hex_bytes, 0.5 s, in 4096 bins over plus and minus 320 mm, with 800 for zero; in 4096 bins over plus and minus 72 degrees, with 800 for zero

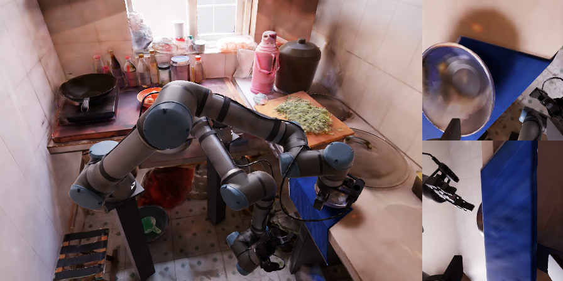R 331 1018 653, 58 -81 10, 79 58 18, 87. L 414 754 625, 22 94 27, -59 35 -72, 87. Camera 846, 0 62 79, 100 0 0

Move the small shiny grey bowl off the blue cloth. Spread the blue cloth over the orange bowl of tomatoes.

81E84589B7FA8187FF0008267D2897801804800658
